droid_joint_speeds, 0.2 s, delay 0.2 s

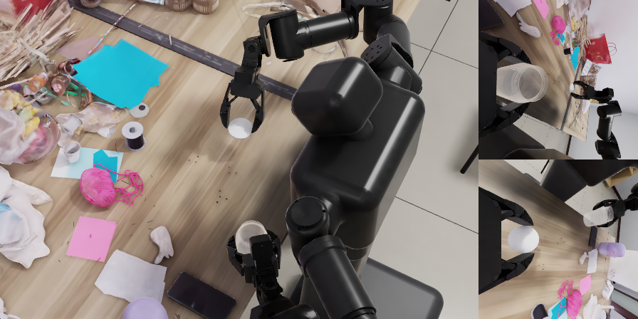R joints -42 -62 48 -124 -21 31 70, 347 -111 100, -17 62 -77, 96 26 1, 68. L joints 96 41 30 -150 18 -12 -17, 168 164 100, 59 -69 -41, -76 -65 -1, 79. Camera -194 878 1675, 26 -48 -84, -88 -48 0

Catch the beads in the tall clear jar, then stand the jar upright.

[0.00, 0.00, 0.00, 0.00, 0.00, 0.00, 0.00, 0.40, 0.28, -0.25, -0.19, 0.20, -0.38, -0.54, 0.00, 0.33]
